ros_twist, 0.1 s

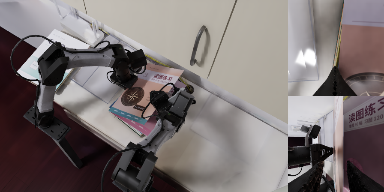R 315 -103 147, 38 77 -51, -3 -54 -84, 41. L 314 46 68, 3 -5 -100, 5 -100 5, 0. Camera -168 -391 1266, 37 26 -89, 58 -82 0

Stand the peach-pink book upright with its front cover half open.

right_twist: {linear: {x: -0.029, y: 0.017, z: 0.003}, angular: {x: -0.01, y: 0.20, z: 0.40}}
right_gripper: {position: 0.040}
left_twist: {linear: {x: -0.001, y: -0.003, z: -0.004}, angular: {x: 0.02, y: 0.01, z: 0.00}}
left_gripper: {position: 0.000}
